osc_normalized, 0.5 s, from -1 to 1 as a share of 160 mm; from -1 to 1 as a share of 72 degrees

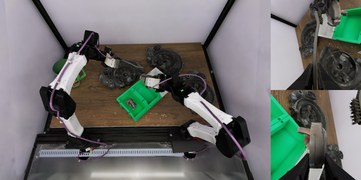R 295 -120 194, 66 52 -54, 70 -18 69, 22. L 383 55 279, 16 -80 -58, -66 35 -67, 6. Camera -141 -13 916, 46 -1 -89, -6 -100 -2

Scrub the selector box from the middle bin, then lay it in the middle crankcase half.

[0.005, 0.006, 0.025, 0.008, -0.009, 0.004, 1.00, -0.003, 0.000, 0.003, 0.000, 0.002, -0.002, 1.00]
